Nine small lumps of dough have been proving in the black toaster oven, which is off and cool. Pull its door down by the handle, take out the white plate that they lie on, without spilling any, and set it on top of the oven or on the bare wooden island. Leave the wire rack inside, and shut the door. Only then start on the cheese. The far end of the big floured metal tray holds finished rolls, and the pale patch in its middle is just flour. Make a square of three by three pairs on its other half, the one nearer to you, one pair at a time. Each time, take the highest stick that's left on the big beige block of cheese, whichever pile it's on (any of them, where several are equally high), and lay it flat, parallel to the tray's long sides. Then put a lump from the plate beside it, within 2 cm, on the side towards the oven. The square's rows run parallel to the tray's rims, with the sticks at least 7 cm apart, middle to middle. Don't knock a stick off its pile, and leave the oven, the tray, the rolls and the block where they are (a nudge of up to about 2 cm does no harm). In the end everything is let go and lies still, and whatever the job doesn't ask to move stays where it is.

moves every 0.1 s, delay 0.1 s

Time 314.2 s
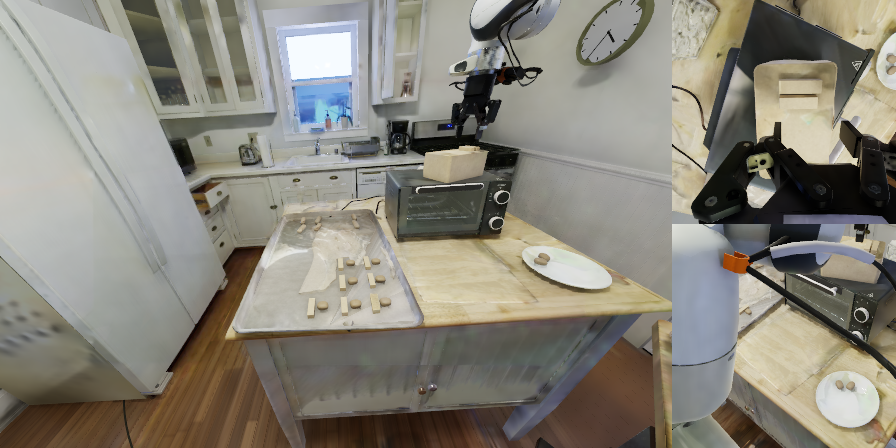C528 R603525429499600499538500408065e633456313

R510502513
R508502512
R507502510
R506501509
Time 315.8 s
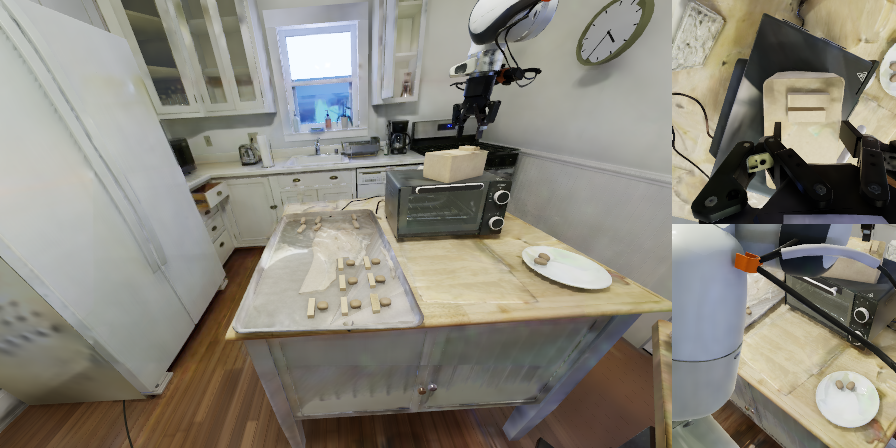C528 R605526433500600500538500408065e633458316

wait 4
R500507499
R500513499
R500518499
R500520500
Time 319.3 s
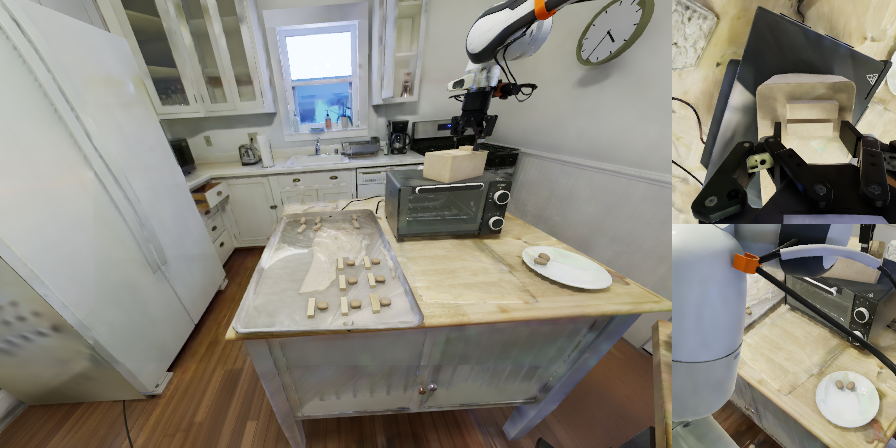C528 R606535432500600500538500407065e633458316

R500500500500500500460
R500500500500500500460
R500500500500500500460
R500500500500500500460
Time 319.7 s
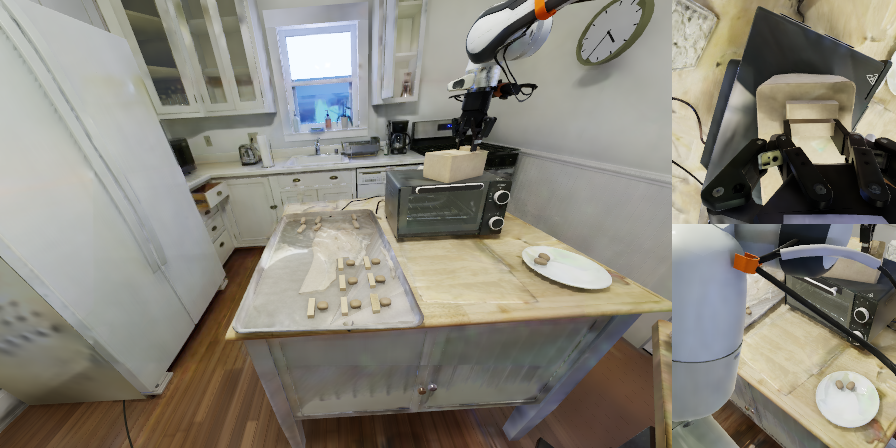C528 R606535432500600500538500407047e634458316

R500500500500500500460
R500500500500500500460
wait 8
R499486500
R498471500
R488465494
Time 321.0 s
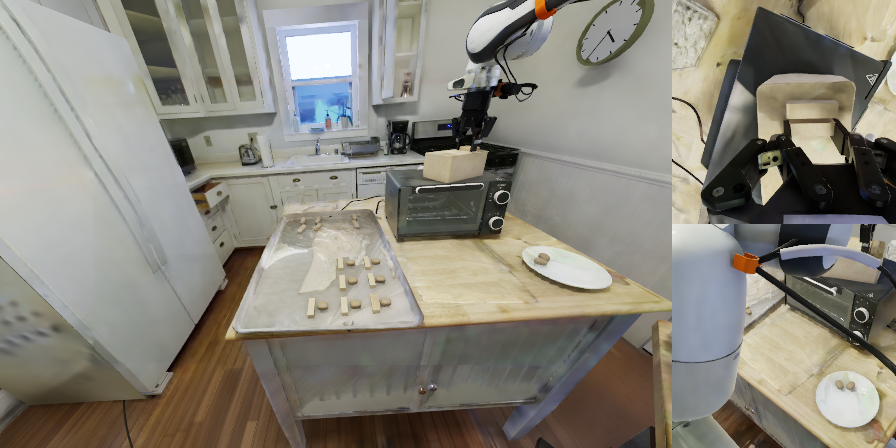C528 R606533433500600501538501407047e633458315

R478464488
R467475481499501500490
R460487478498502500490
R457495475498503500490
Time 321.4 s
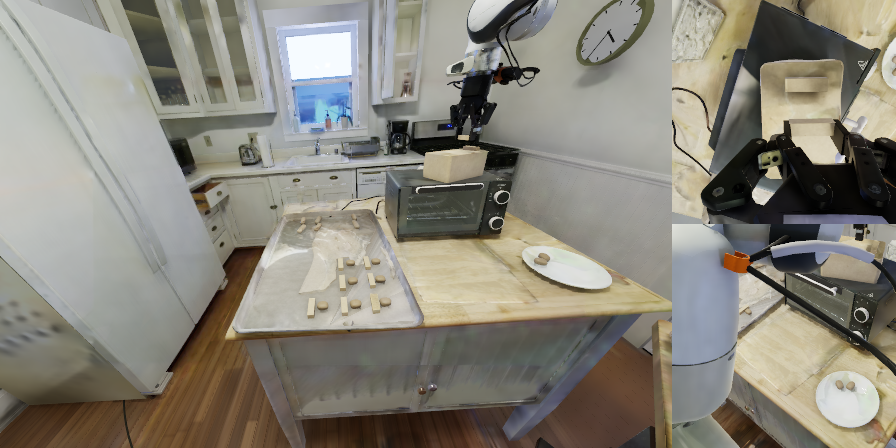C528 R598524429500600502537502407047e632456312

R457501473498504500490
R459503472498504500490
R460503473498504500490
R460503474499504500490
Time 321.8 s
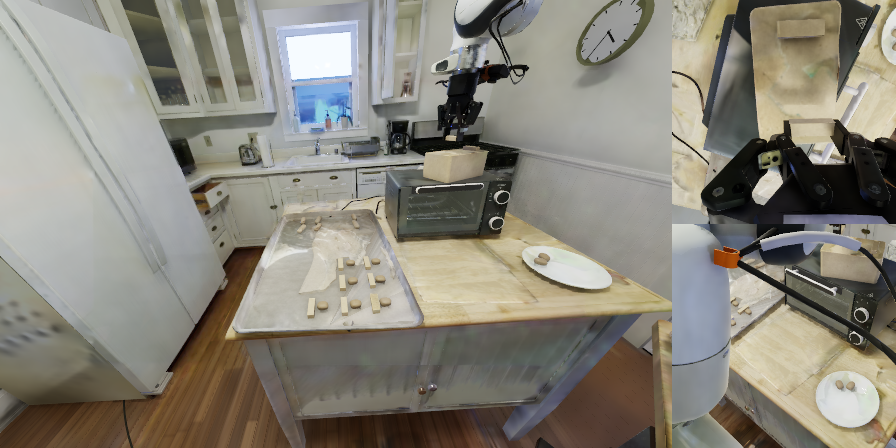C528 R585525422500600500534500406047e628454310

R460504475500504500490
R459507475500504500490
R460509475500504500490
R461511476500504500490
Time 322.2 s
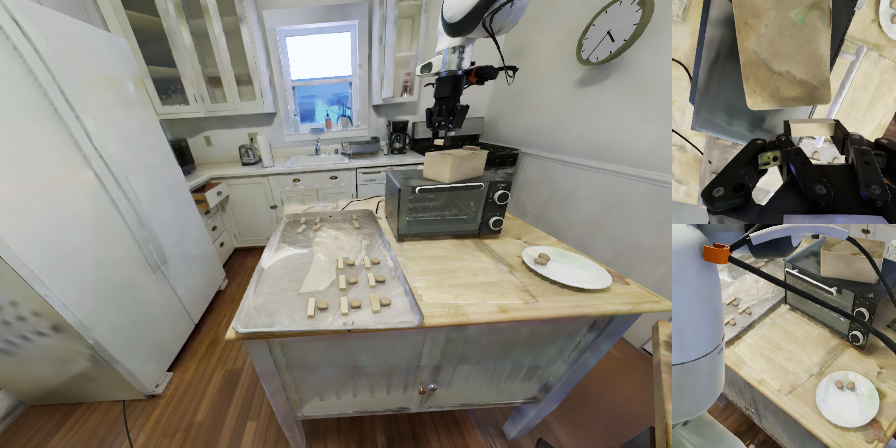C528 R572527414501600499531499405047e626453307

R461512477501504500490
R462514478501504500490
R463515478501504500490
R464517478501504500490
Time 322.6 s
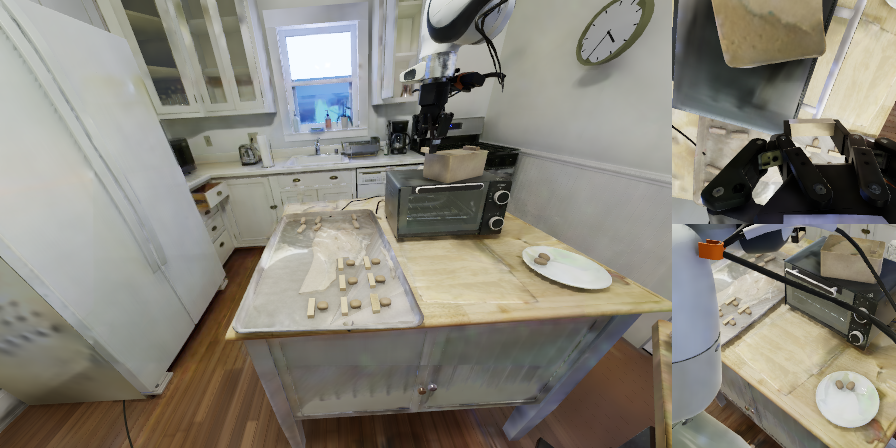C528 R559531406500600499528499404047e623453305

R465519479501504500490
R466520480501504500490
R466522481501504499490
R466523482501504499490
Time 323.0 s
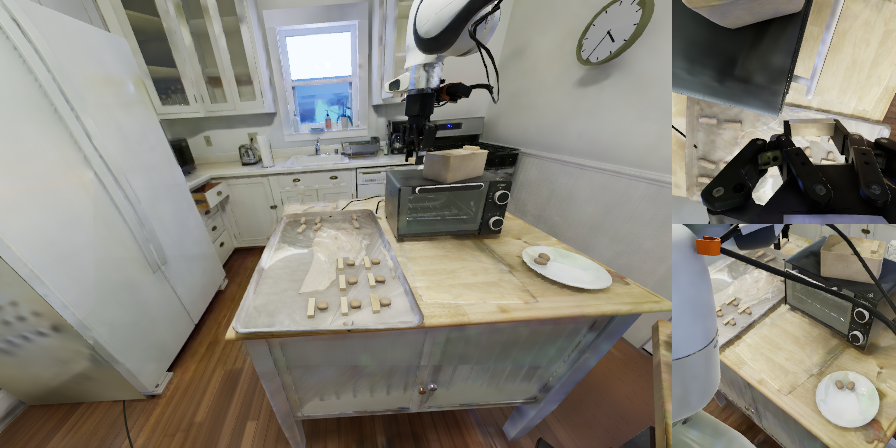C528 R549537399500600499524499403047e620453304

R465525483501504499490
R464527484501503500490
R464528485501503500490
R463529486501504500490
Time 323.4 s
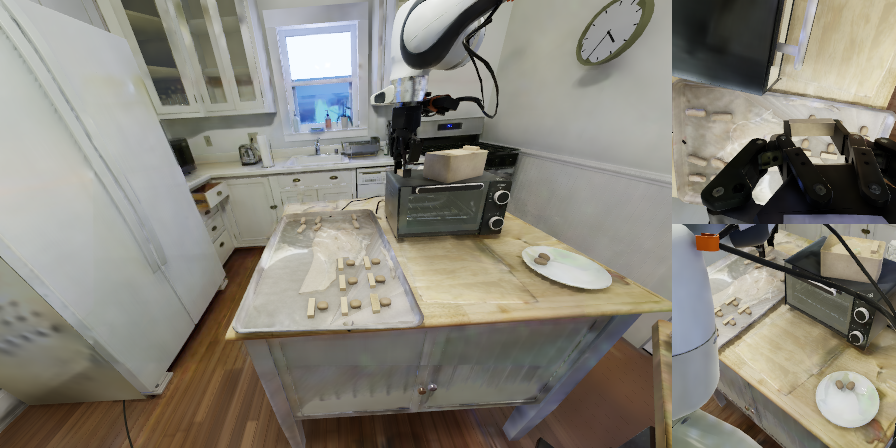C528 R539544392500600499521499402047e617453304

R463528486501504500490
R462528486501504500490
R462528486501504500490
R462528486500504500490
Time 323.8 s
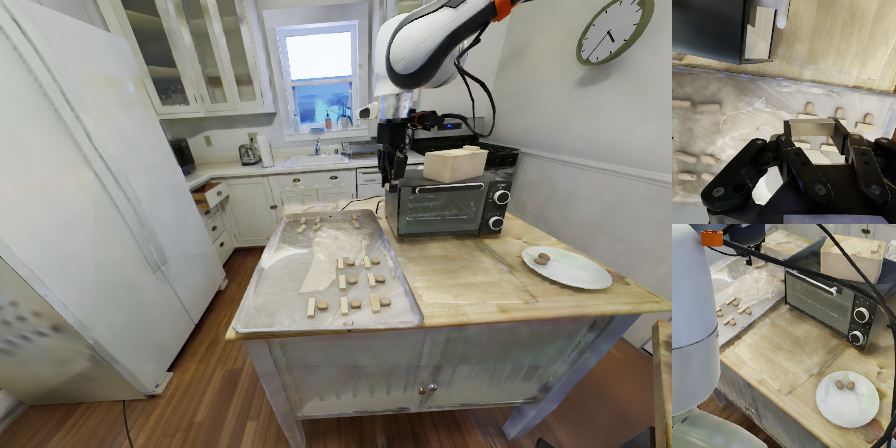C528 R528552385500600500518500402047e613456305

R462528486500504500490
R461528486500504500490
R460528487501504500490
R459528488501504500490
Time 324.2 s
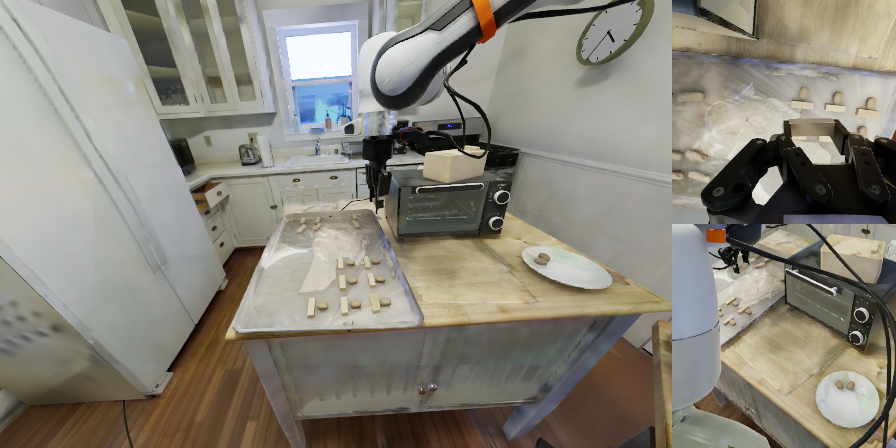C528 R518560378500600499514499401047e608459307

R458528488501504500490
R457528489500504500490
R457528490500504500490
R457529490501504500490
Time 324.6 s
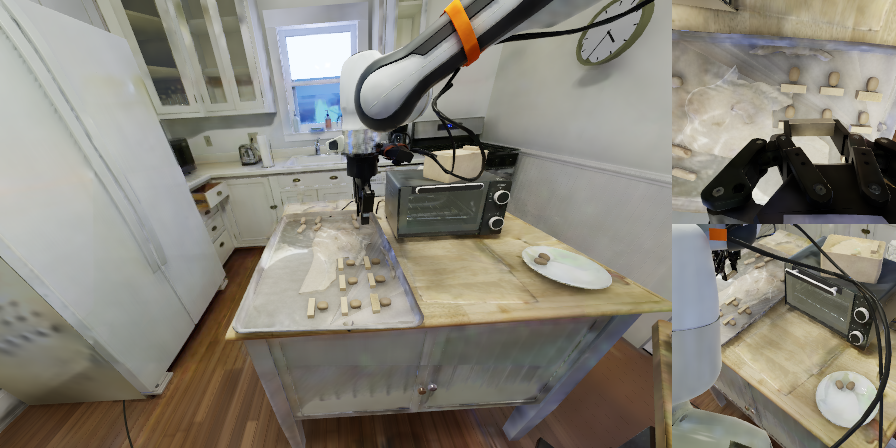C528 R508567371500600499511499401047e603463308

R457529491501504499490
R457530490501504499490
R457530491501504499490
R457531491501504500490
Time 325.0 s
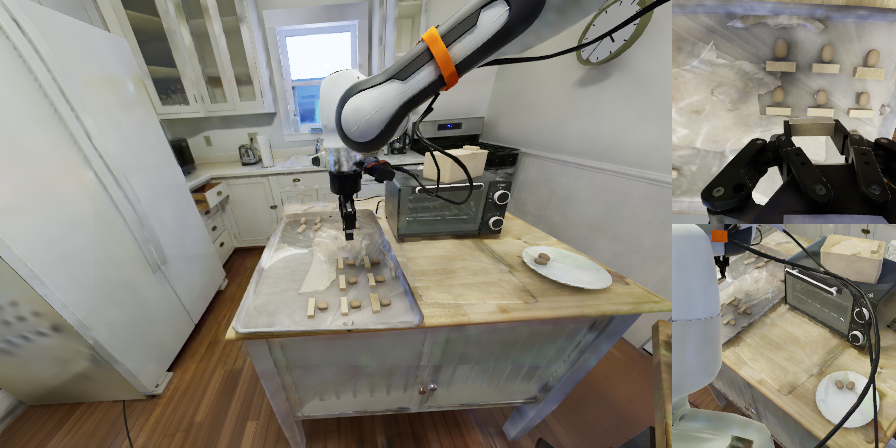C528 R497574364500600499508499400047e596468310

R457531492501504500490
R458532492501504499490
R458532492502504499490
R459535492502504499490
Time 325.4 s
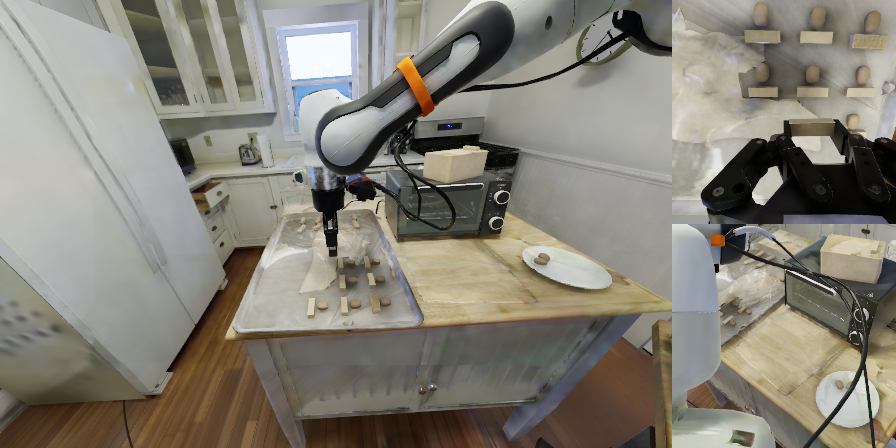C528 R487582358500600498505498400047e589475310

R461538493502503499490
R468541497502502499490
R474540501
R480537504
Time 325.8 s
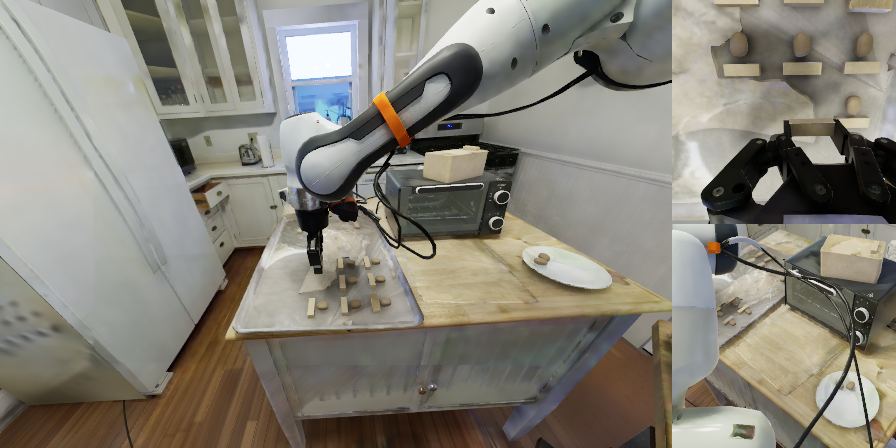C528 R478591353500600498504498400047e583483310

R486527507
R489523508
R492520509
R493520509502501499490
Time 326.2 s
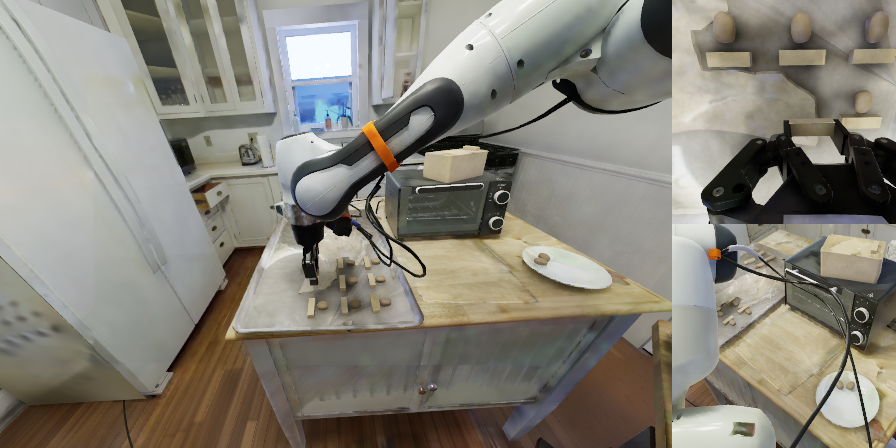C528 R476598353499600498503498400047e580488311

R494520508502501499490
R494519507503501499490
R494519507503501498490
R495518506503501498490
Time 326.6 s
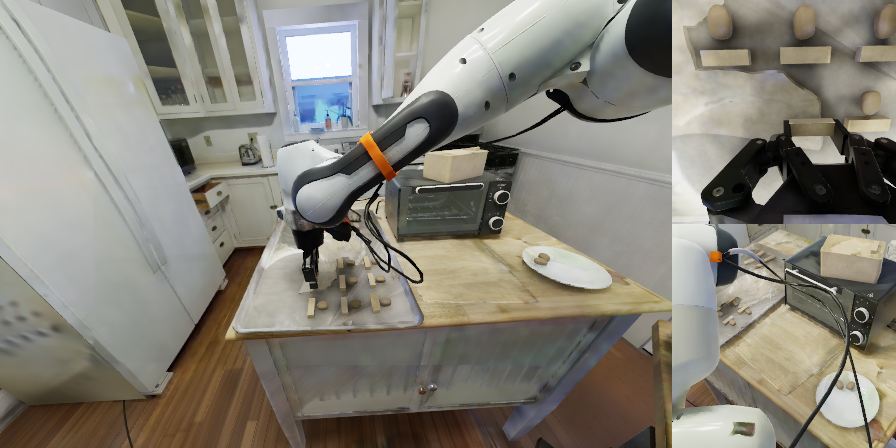C528 R476601353499600498503498400047e579491311

R495518506503501498490
R495515507
R495512507
R495509508
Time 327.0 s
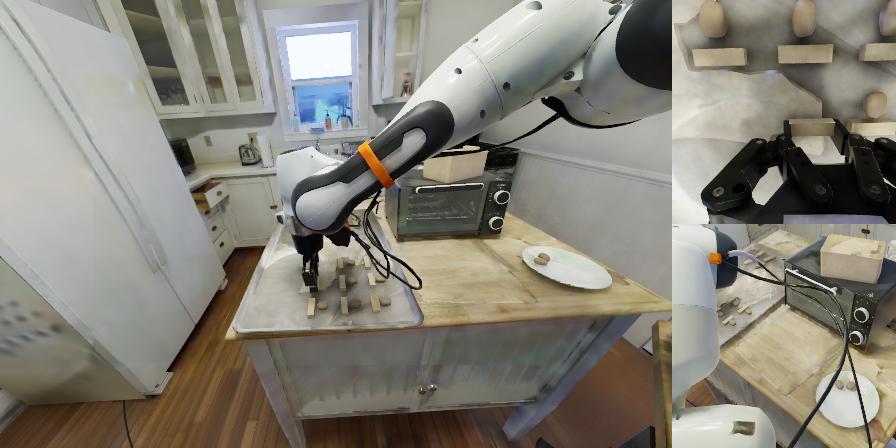C528 R475603353500600498502498400047e578492311

R496508507
R496508507
R497507505
R498506503
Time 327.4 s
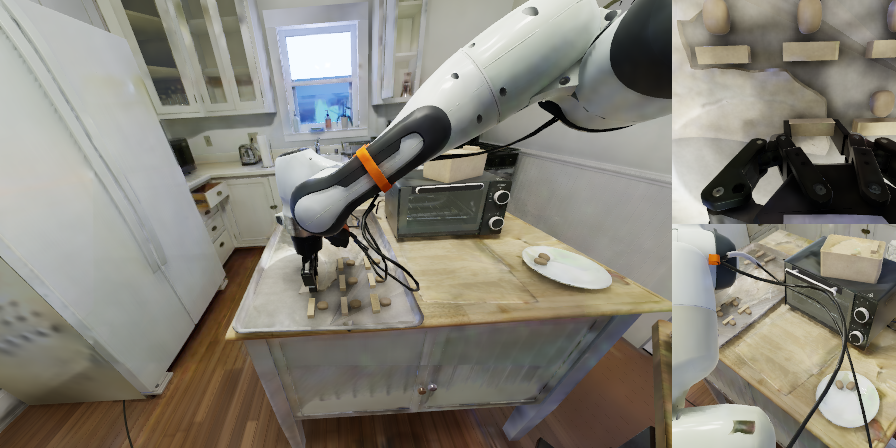C528 R474605354500600500502500400047e577494311

R499503502
hold
R502498501
R503498500
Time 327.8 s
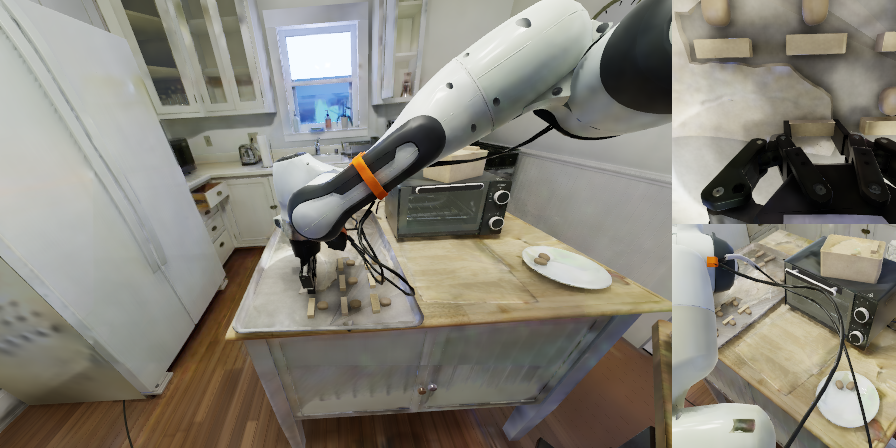C528 R473606355500600501502501400047e576496310

R503498499
R503499498
R502499498
R502499498
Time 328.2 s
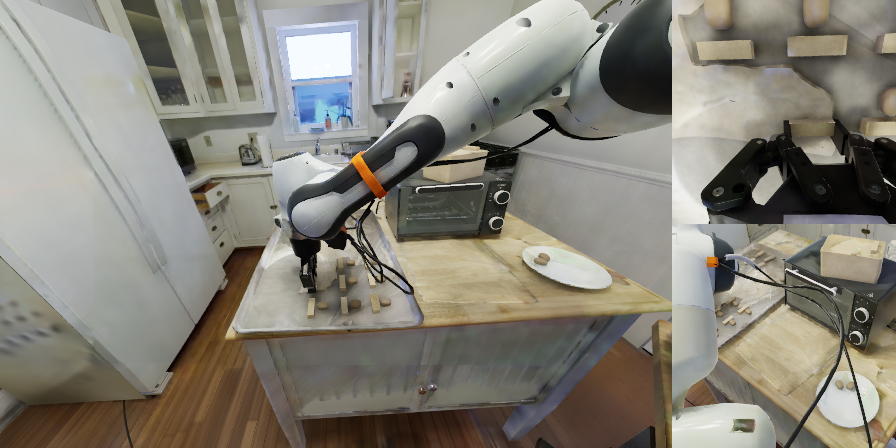C528 R474606355501600501502501400047e576496310

R502499498
R502499498
R502499498
R502499499499499500514
R502499498499499500512
R501499499499499500512
R501499499499499501507
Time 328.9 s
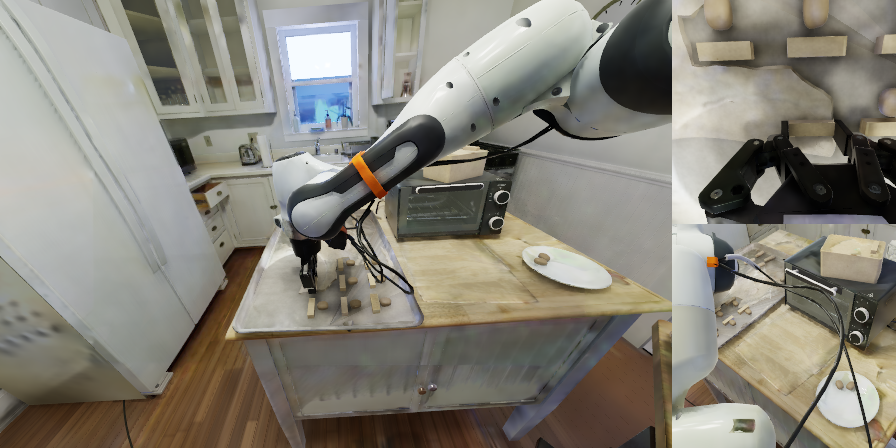C528 R474606355501600501502501400059e576496311

R501499499
R501499499
hold
hold
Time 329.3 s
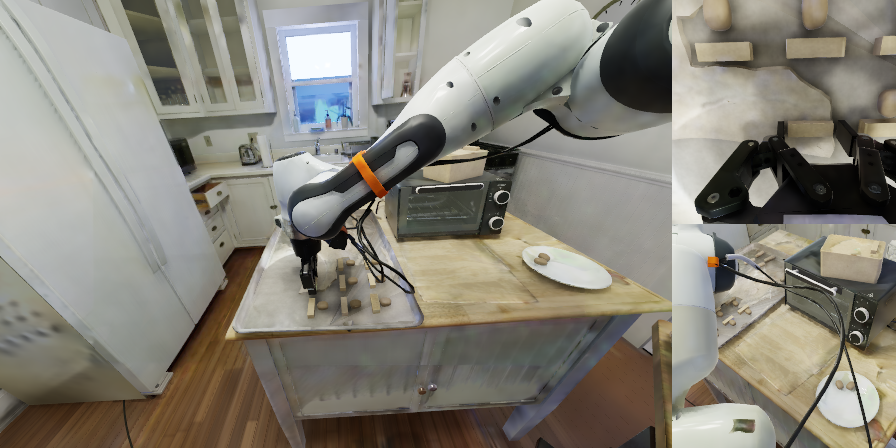C528 R474606355501600500502500400059e576495311

hold
hold
hold
R499486500
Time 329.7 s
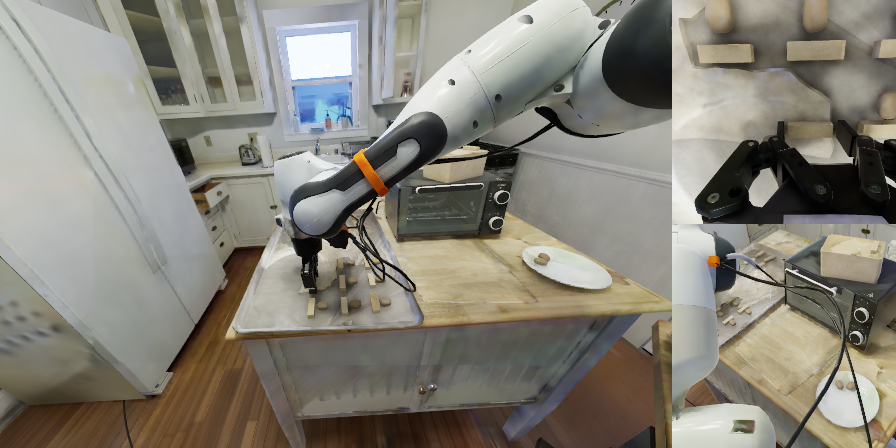C528 R475605355501600500503500400059e577495311

R499471500
R506460501
R515454500
R531462500499503498500
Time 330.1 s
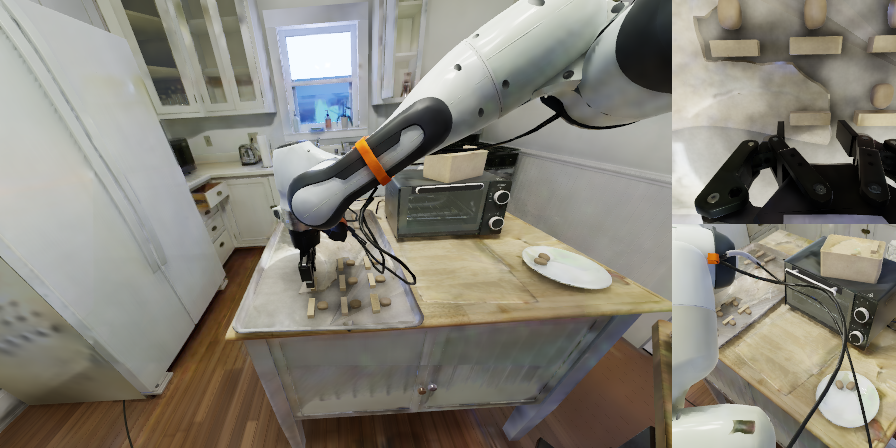C528 R474597356499600501503501400059e579490311

R542471499499506498500
R551484498498511498500
R553493498498516499500
R553498497498519499500
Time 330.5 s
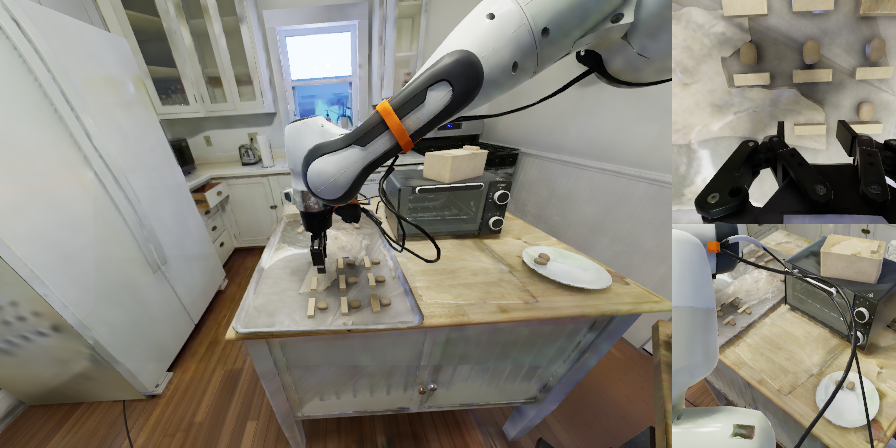C528 R486590357500600501497501400059e586479310

R553499498499520500500
R551498498500520500500
R551496500500521500500
R550495500500521501500
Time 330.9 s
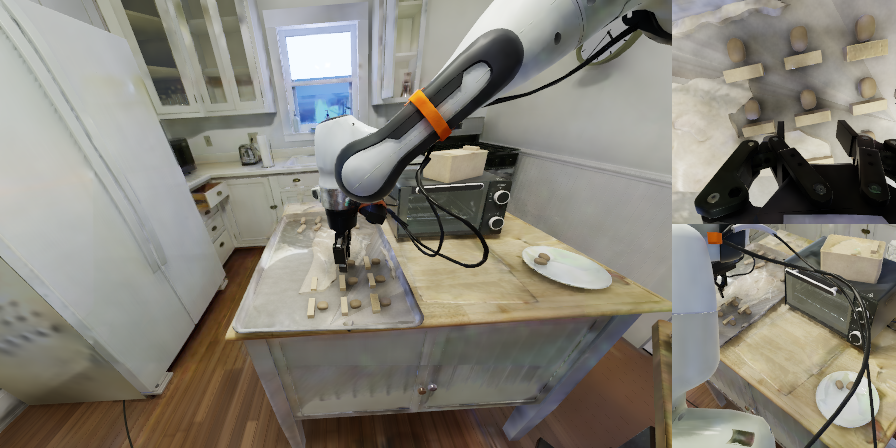C528 R501591358501600500480500402059e594470309

R549494501500521501500
R548494502501521501500
R547494502501521501500
R546494502501521501500
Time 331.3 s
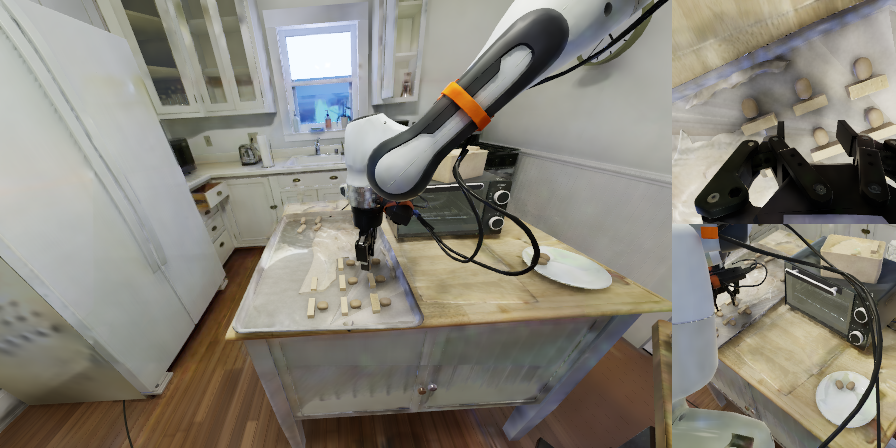C528 R515591359502600499464500407059e600463307

R545494502501521501500
R544493503501520501500
R543493503501520502500
R542493504501520502500
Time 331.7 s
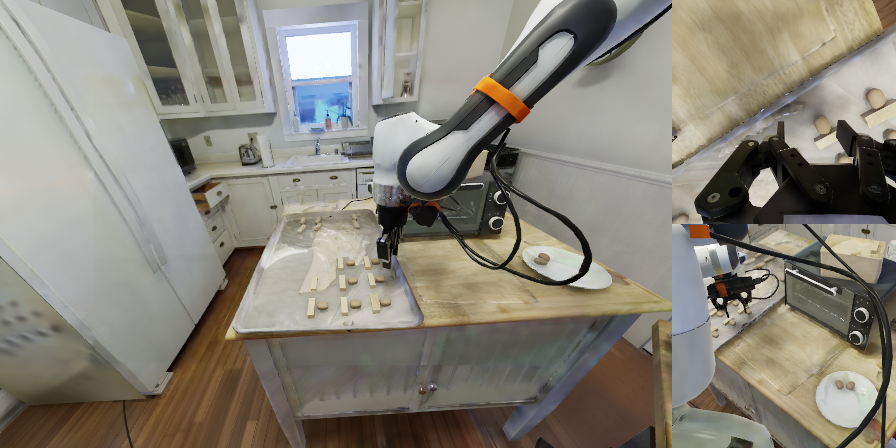C528 R532592360502600500446501416059e607456303

R541493504501521502500
R541493504501521502500
R540493505501521502500
R539493505501520502500
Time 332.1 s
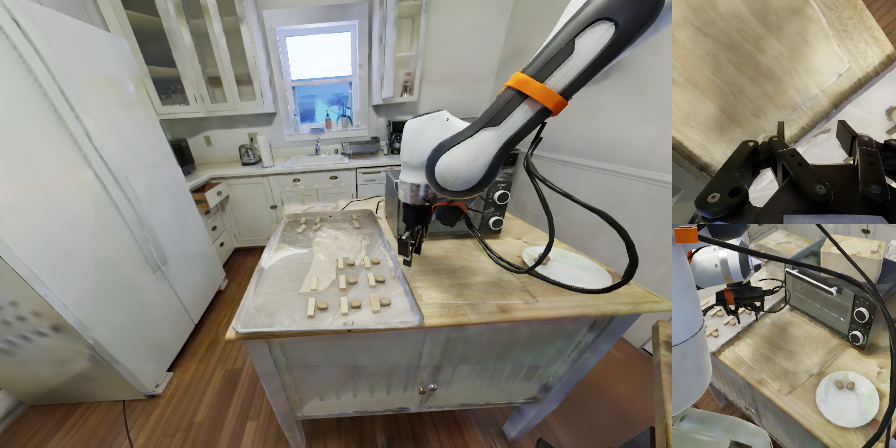C528 R545592360502600499433501426059e612452299

R539493506501520502500
R539493507501520502500
R538493507501520502500
R538493508501520502500
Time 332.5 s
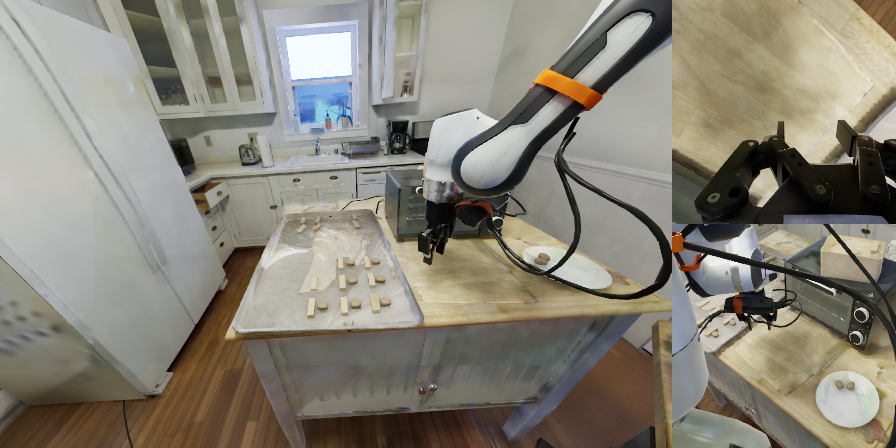C528 R562592361502600499419501441059e618449295

R538493508501520502500
R537493509501520502500
R537493509501520502500
R537494510502520501500
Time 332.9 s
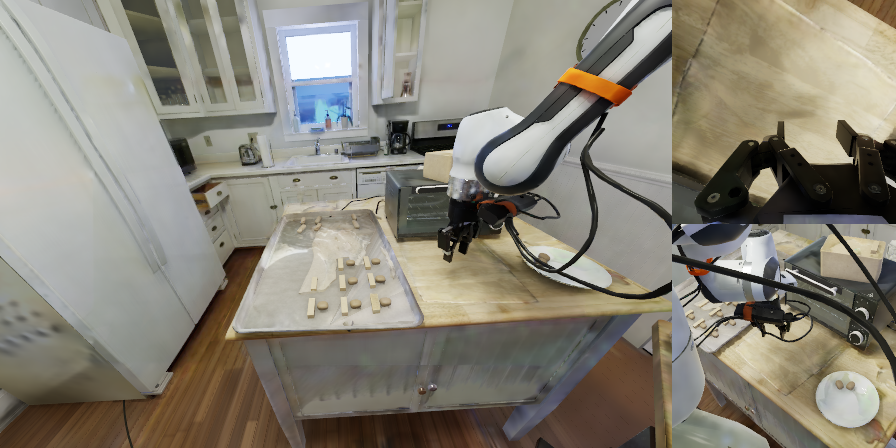C528 R576593362502600498410501457059e622446292

R537494511502520501500
R537494511502520501500
R537494512502520502500
R537494512502520502500
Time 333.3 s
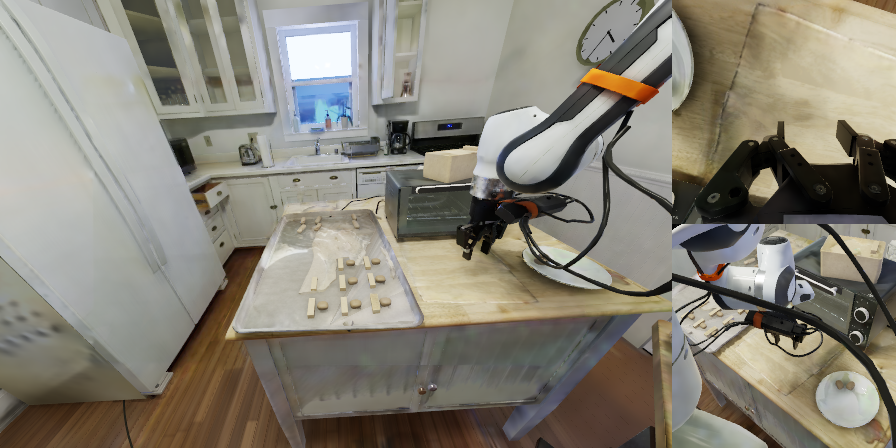C528 R591593362502600498403502474059e626445290

R537494513502520502500
R538494513502520502500
R538494514502520501500
R538494515502520501500
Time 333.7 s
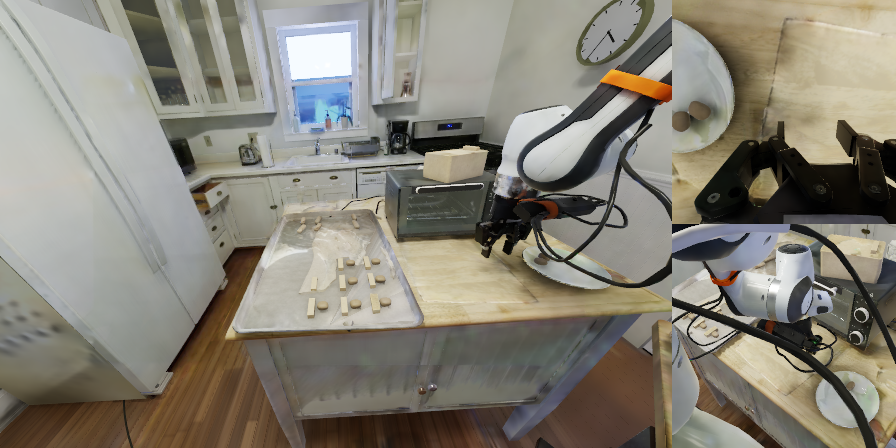C528 R605594363502600498400502492059e630444288

R538495515502520501500
R539495516502520501500
R539495516502520501500
R540495517502519501500
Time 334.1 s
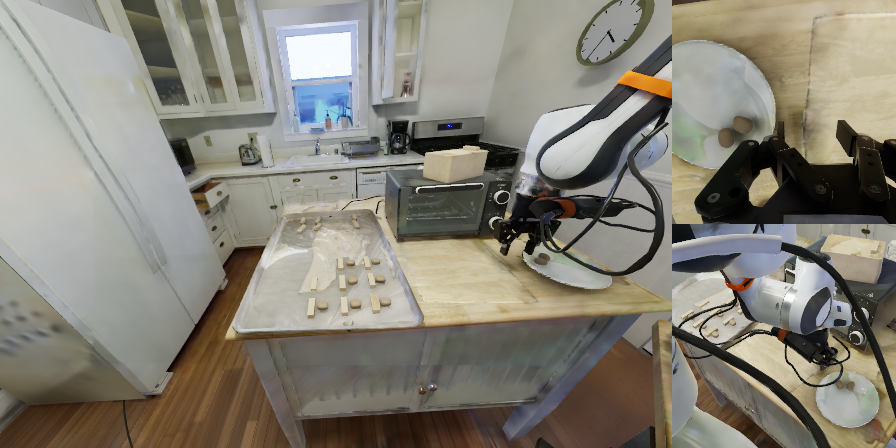C528 R619594364502600498401502511059e633443287

R540495518502519501500
R538495518502516501500
R533495517502513501500
R527495517502510501500
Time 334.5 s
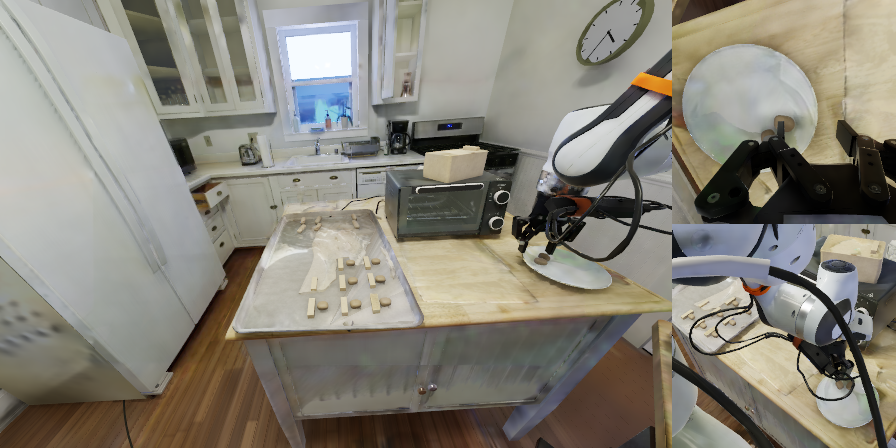C528 R632595365501600498403502526059e636443288

R516495516502507501500
R512495516502504501500
R511495517
R511496517
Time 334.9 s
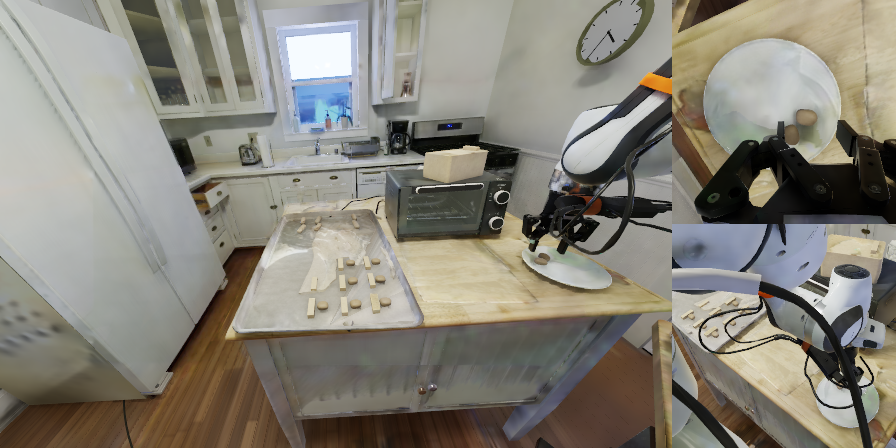C528 R637595365501600498405502531059e637443288

R512496517
R511496517
R510496517
R510496517
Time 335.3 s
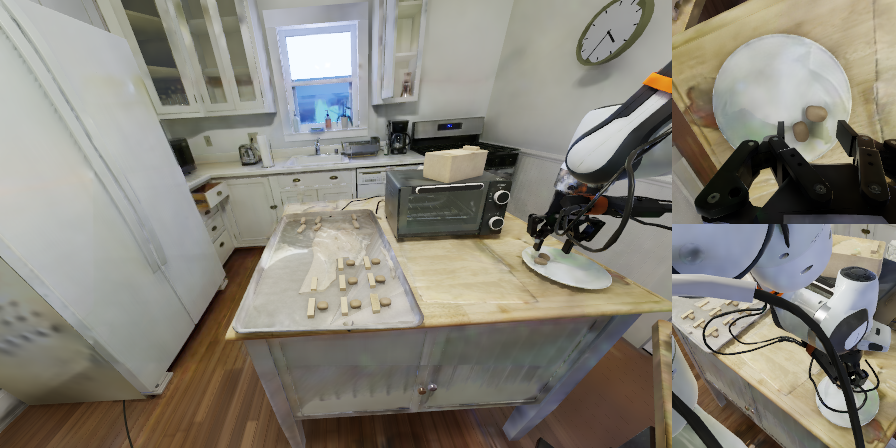C528 R640595365501600499405501531059e638443288

R510496517
R507496518
R504496518
R502496518
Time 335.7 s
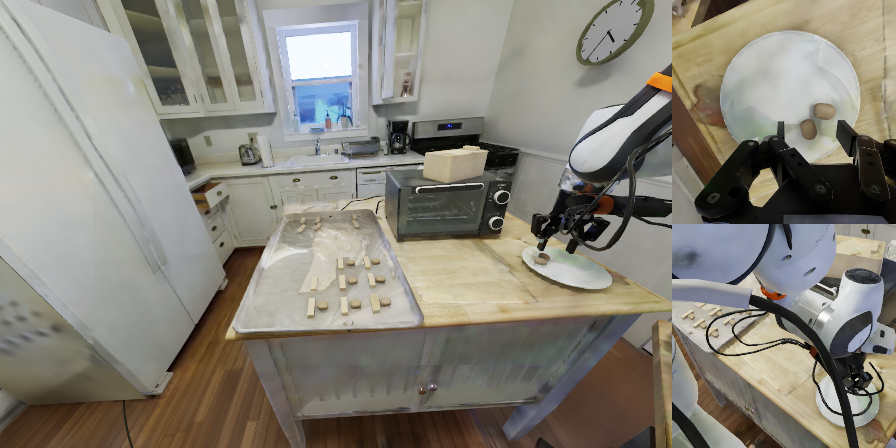C528 R643595365501600499405501532059e639443288

R501496518
R501496518
R501497516
R501499512
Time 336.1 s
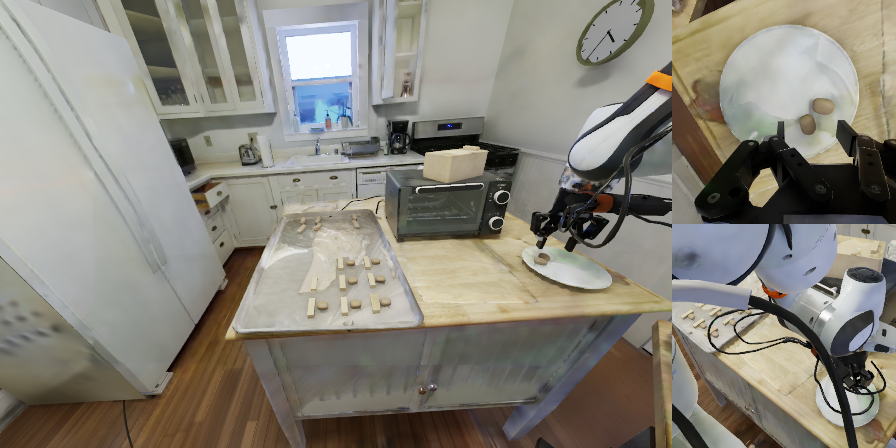C528 R643593368500600501405500532059e639443288

R500502507
R499503502
R499503500
R498501498
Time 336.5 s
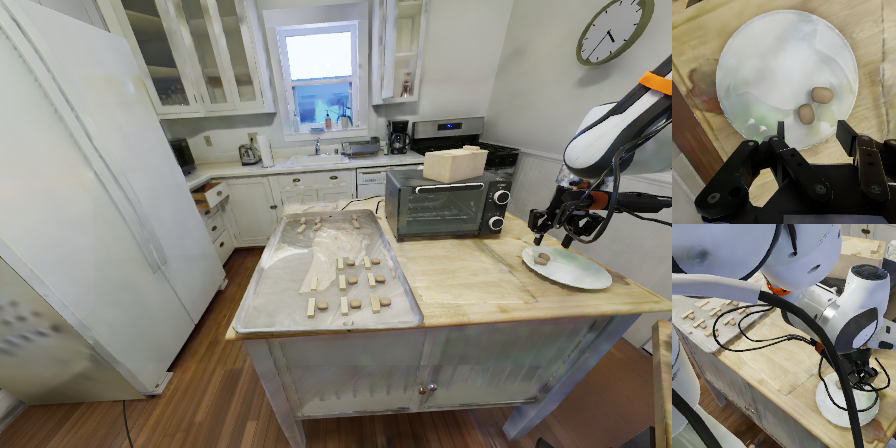C528 R644594370500600501405500532059e639444289

R498500498
R499498498
R499498498
R500498499
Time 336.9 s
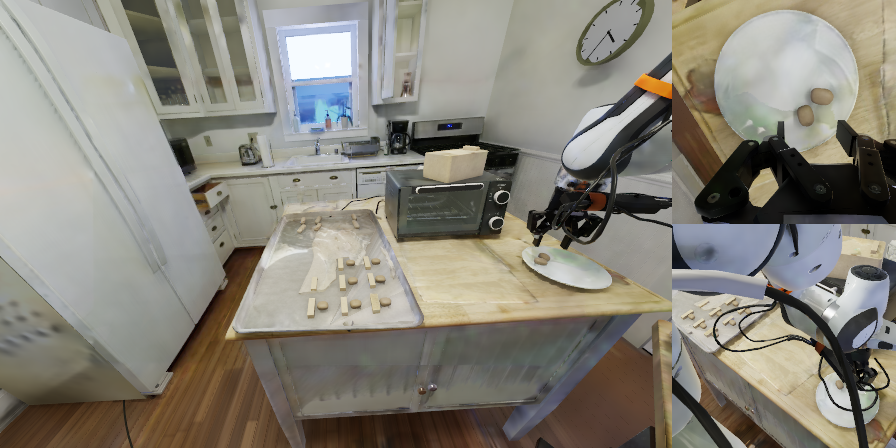C528 R643594370501600500405500531059e638444290

R500498499
R500498499
R500498499
R500498499
R499504499500501500470
R499511500500501500470
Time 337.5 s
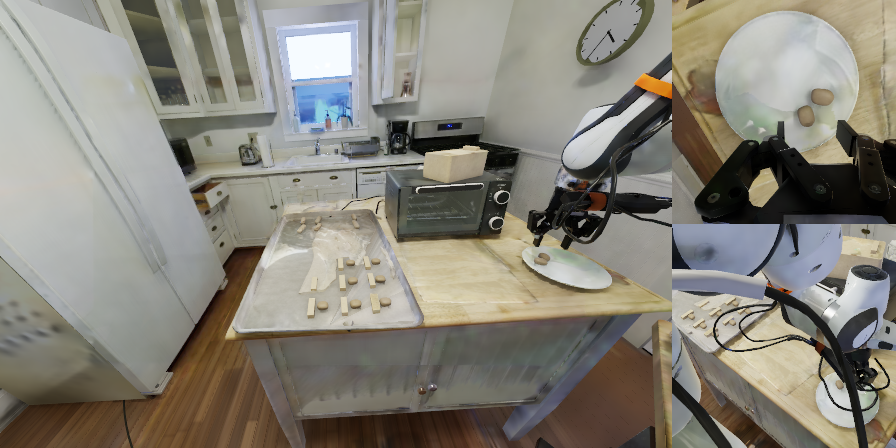C528 R643594370500600500405501532057e638444290

R499516500500502500473
R500520500500502500483
R500521502500501500492
R500518503
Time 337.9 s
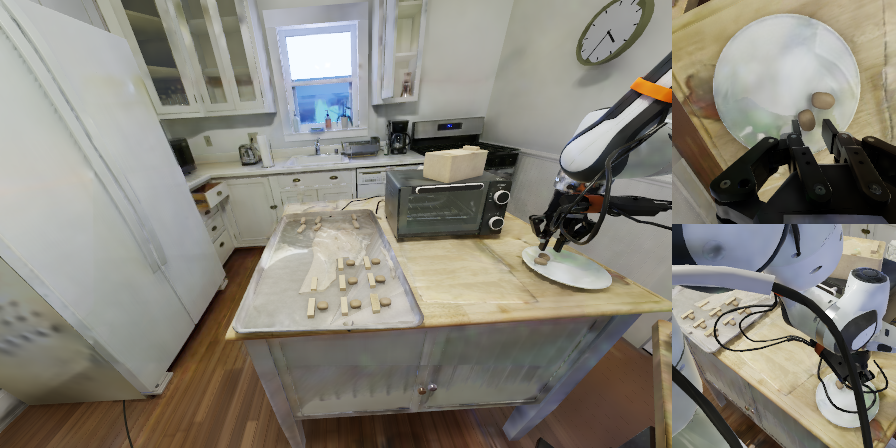C528 R643597369500600498406500533029e638445292

R500516504
R499515505
R499515506502500500500
R499516506
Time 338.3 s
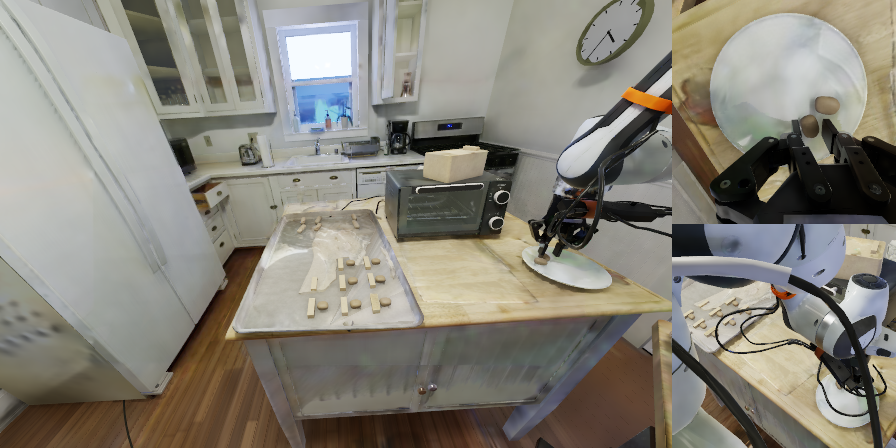C528 R643600368500600498406501534029e638446295

R499515506
R499513506
R498510505
R498508505
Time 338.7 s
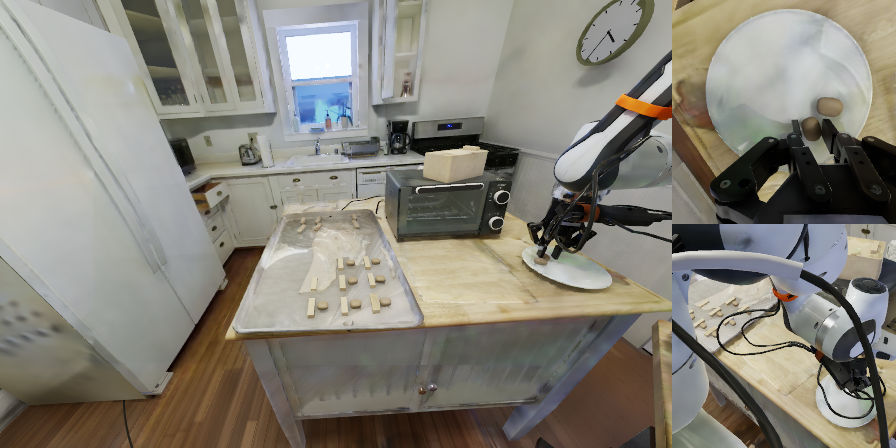C528 R644602368500600498406501534029e638447297

R498506505
R498506505
R499506504
R500505502
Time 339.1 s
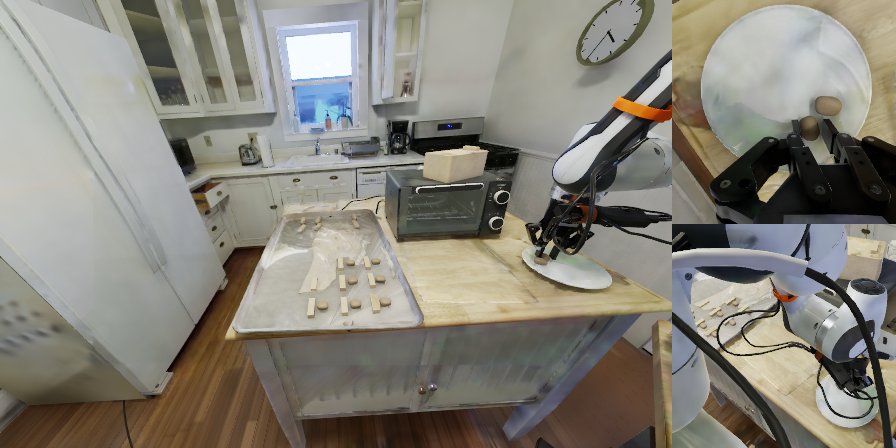C528 R643603369500600499406500534029e637447298

R501503501
R502501501
R502499501
R502498500
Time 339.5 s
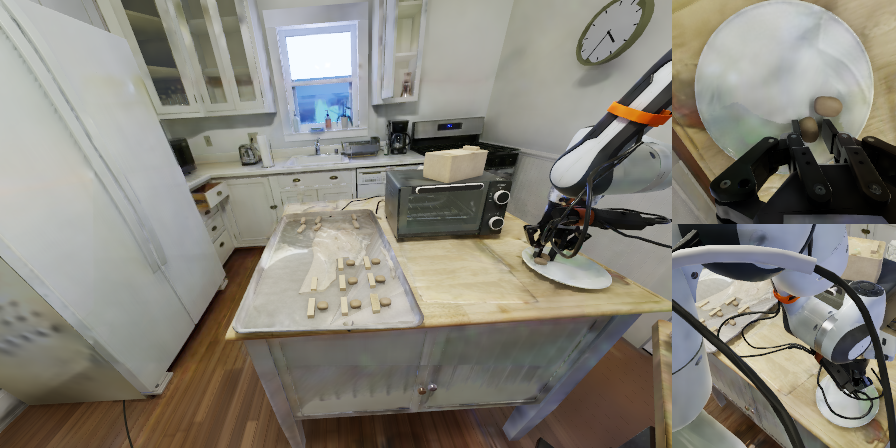C528 R643604370500600500406500534029e637448299

hold
hold
R499499499
R499499499
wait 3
R500499499500501500470
